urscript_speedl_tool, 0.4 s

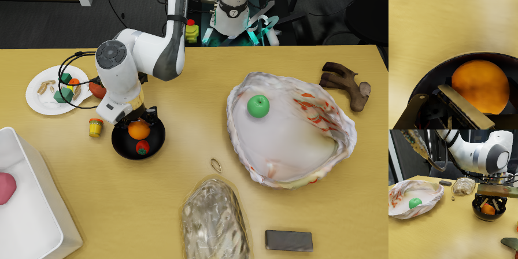R -180 773 413, 0 100 0, 99 0 14, 65. Camera 818, 0 88 47, 100 0 0

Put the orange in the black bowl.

speedl(in_tool([-0.001, -0.002, 0.001, 0.00, 0.00, 0.00]), a=5)
rq_move(8)
